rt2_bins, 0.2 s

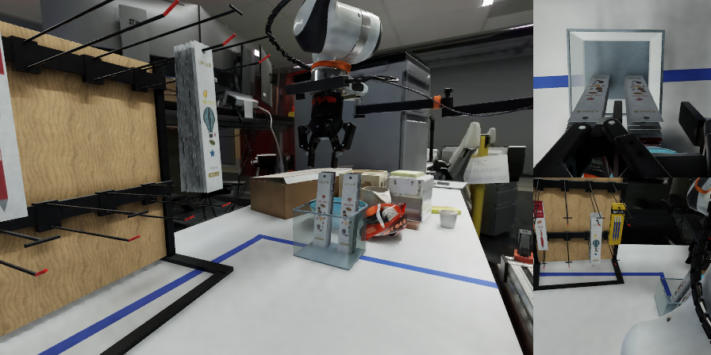R 431 -217 209, 1 19 -98, 100 -6 -1, 53. Camera 191 398 267, 54 -83 -13, -84 -54 -2

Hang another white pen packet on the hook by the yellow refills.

0 128 128 128 128 128 128 97
